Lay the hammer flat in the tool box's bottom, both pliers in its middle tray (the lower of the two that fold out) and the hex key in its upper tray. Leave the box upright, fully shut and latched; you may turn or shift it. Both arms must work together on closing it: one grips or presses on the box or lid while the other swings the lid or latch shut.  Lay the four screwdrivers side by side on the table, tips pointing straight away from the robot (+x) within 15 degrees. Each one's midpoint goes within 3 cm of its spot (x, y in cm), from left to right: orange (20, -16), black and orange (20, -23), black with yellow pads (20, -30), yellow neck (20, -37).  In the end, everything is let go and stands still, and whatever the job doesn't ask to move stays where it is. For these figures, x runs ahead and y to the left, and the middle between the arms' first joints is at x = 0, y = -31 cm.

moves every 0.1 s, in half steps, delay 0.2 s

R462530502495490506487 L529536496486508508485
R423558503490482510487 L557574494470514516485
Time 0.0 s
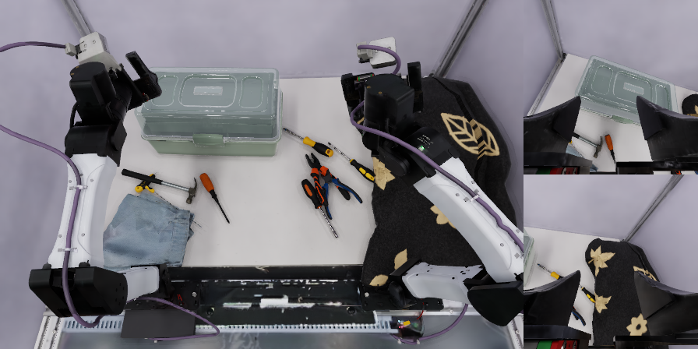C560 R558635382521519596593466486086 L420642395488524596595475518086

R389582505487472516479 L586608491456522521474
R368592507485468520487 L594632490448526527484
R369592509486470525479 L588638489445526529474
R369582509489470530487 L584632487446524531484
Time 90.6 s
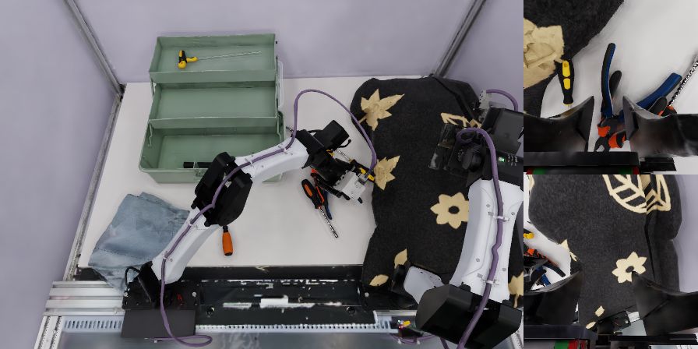C560 R605676358523573564594500466077 L551728370563576482438535430043

L501510512
L500504510
L501498509
L499496506
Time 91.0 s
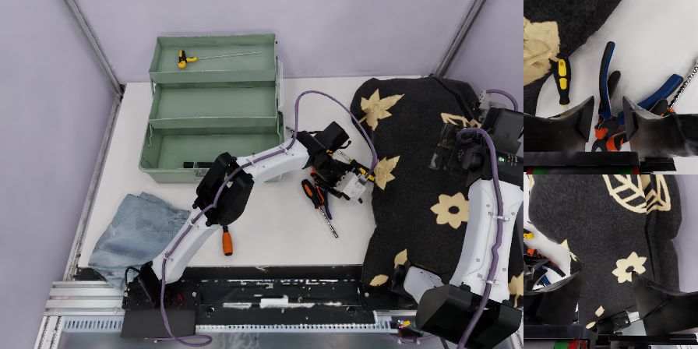C560 R605676358523573564594500466077 L551730370562576483439534428043

L501496504
hold
hold
hold
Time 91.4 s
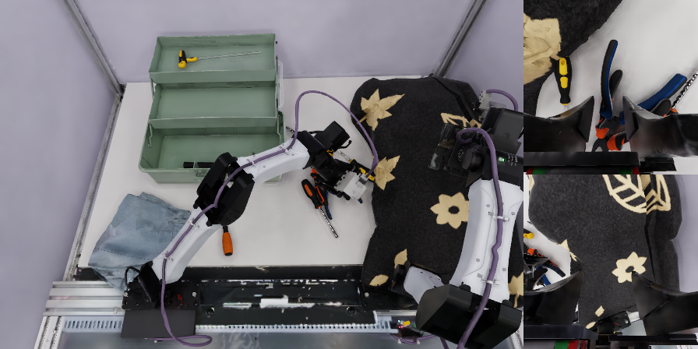C560 R605676358523573564594500466077 L551730371562576484440534428043

L500496500500500500460
L500498500500500500460
L500498500500500500470
L499500498500502500485
L499500498500502500485
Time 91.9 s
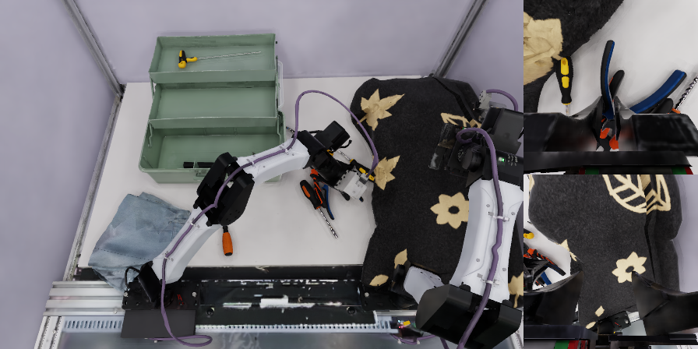C560 R605676358523573564594500466077 L551729371563576484440535428016

L499500498500502500485
L501480502
L505458507
L503430508
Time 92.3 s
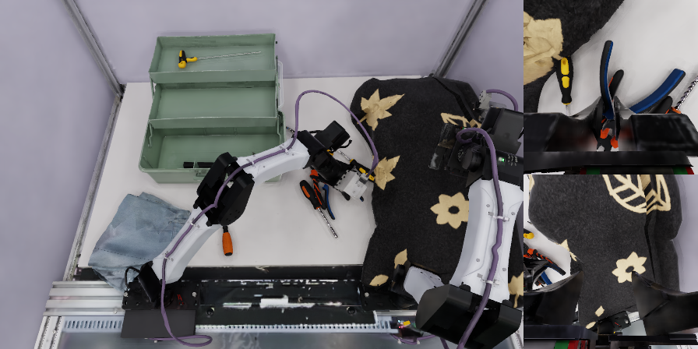C560 R605676358523573564594500466077 L551729371563576484440534428016

L497410507
L468388493499502498490
L446376482
L423368478
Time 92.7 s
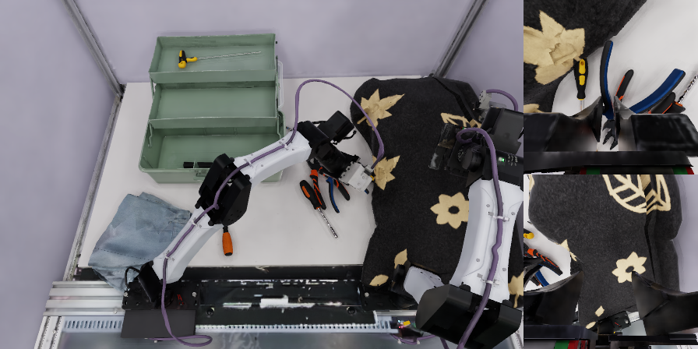C560 R605676358523573564594500466077 L554719373564575485440537429016

L417338480
L409326496504496492490
L401332506508490490490
L380366524506474491490
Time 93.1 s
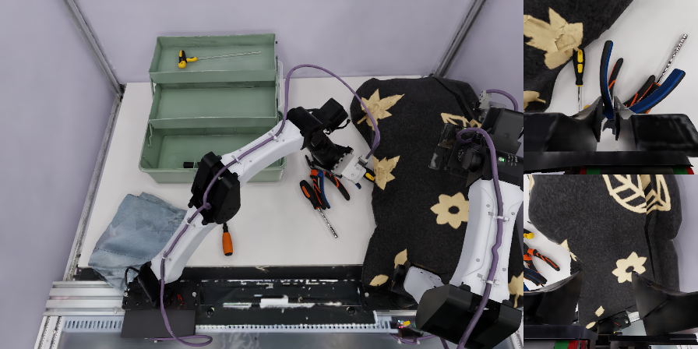C560 R605676358523573564594500466077 L544708372560578484440531427016

L361404539505462494490
L349436553503452498490
L353444569508444497490
R460508523507486500500 L360440579513442494490
